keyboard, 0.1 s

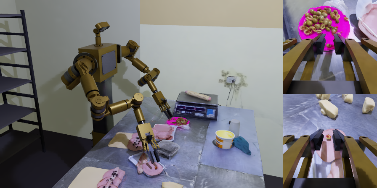R 79 845 1208, 31 64 -70, -91 -1 -42, 23. L 234 871 1850, 49 75 -44, -67 0 -75, 20. Camera 914, 0 34 94, 100 0 0

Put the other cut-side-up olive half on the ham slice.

L> d5 f1 w8 i2 e5 j1
